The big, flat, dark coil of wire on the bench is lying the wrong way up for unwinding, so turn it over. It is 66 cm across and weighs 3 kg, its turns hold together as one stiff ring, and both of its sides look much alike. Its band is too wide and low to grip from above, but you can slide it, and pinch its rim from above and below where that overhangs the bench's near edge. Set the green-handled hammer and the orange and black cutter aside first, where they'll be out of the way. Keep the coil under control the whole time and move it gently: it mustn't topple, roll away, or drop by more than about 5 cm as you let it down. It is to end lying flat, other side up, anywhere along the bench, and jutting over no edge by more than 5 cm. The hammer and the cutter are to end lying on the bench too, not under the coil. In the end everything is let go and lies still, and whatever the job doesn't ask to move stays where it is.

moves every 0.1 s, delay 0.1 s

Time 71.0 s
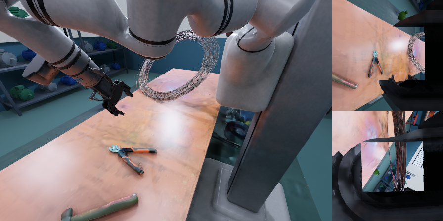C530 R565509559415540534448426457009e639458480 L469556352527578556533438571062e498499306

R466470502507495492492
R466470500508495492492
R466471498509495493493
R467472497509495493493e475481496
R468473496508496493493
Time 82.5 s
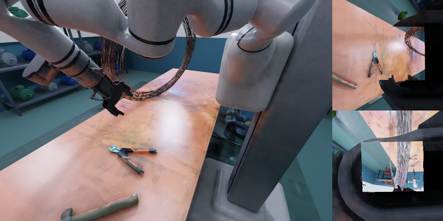C530 R516467477428550452565526429008e605437476 L469556352527578556533438571062e498499306

R530510492505487504493
R531510495505488505493
R532511496505488505493
R521507499503493504493
R520507500502494504493
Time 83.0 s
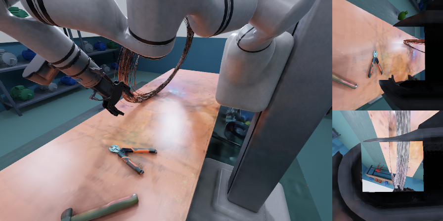C530 R532473474436550442577537447008e611440478 L469556352527578556533438571062e498499306

R525510500504493506493
R525510500503494505493
R523511498503496505493
R525512495503496506493
R522510496504497506493
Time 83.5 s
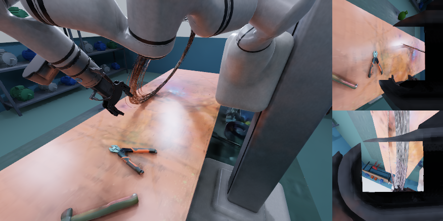C530 R546480472439549437579545459008e621444479 L469556352527578556533438571062e498499306

R520510496503498507493
R523512495504498509493
R521510496503499508493e527513492
R520510496502499507493e521506487
R522512494501499507493
